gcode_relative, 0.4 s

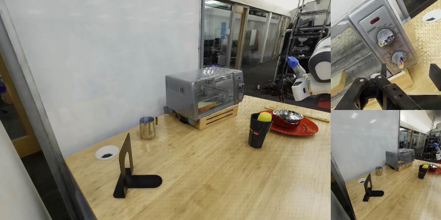R 615 -295 162, 93 -7 -36, -25 -84 -49, 66. Camera 306 563 419, 71 -57 -41, -63 -77 -3

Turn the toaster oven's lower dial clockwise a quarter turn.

G91 G1 X0.3 Y0.2 Z-0.9 A0.0 B0.0 C0.0 S66.2
